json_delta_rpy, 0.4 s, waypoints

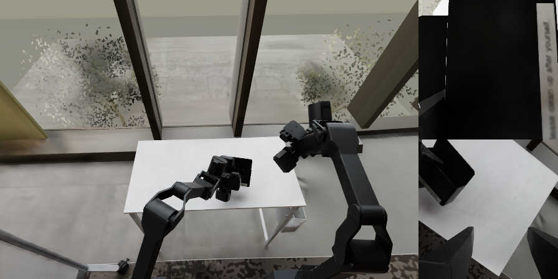R 385 -254 314, 47 13 -88, 56 -81 18, 43. L 439 -86 73, 52 -60 -61, -68 14 -72, 69. Camera -45 44 911, 64 -3 -77, -5 -100 0

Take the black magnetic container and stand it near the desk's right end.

{"right": {"position": {"x": 13.0, "y": 0.6, "z": -31.0}, "rotation": {"roll": -0.7, "pitch": 8.7, "yaw": 22.1}, "grip": 0.52}, "left": {"position": {"x": -10.6, "y": -66.2, "z": 35.5}, "rotation": {"roll": 2.7, "pitch": -30.6, "yaw": -11.9}, "grip": 0.33}}
